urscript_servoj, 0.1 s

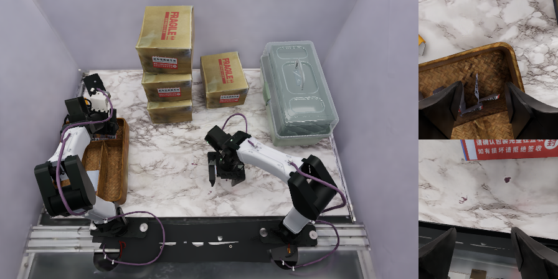R joints 47 96 67 -55 -6 42, 164 -62 68, -2 15 -99, 10 -98 -15, 70. L joints 20 88 54 -14 20 19, 373 394 94, 71 -10 -70, -13 -99 1, 54. Camera -133 -19 982, 46 1 -89, 4 -100 1
servoj([0.8269, 1.6723, 1.1623, -0.9595, -0.0982, 0.7286]) # right
rq_move(38) # right
servoj([0.3434, 1.5273, 0.9509, -0.2512, 0.3476, 0.3346]) # left
rq_move(87) # left

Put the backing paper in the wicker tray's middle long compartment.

servoj([0.7729, 1.5984, 1.0847, -0.9827, -0.1208, 0.9565]) # right
rq_move(39) # right
